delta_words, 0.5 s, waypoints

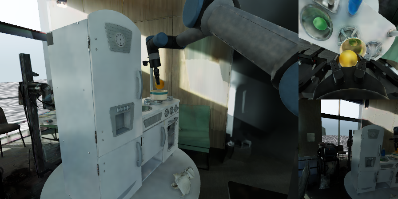R 62 63 1019, 17 99 -3, 8 2 100, 61. Camera 207, 0 17 98, 100 1 0

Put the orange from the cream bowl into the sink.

R left 86 down 13 near 138 tipnear 3 cw 21 tipleft 2 close 40
